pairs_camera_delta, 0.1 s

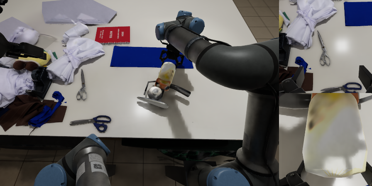R 194 -167 864, -16 82 54, -94 -29 17, 84. L -360 -122 435, 0 -4 100, 100 3 0, 87. Camera 765, -1 -47 -88

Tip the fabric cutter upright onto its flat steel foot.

R: position x=-4 y=-5 z=-37 rotation rx=+5.7 ry=+1.8 rz=-0.9 grip=-40
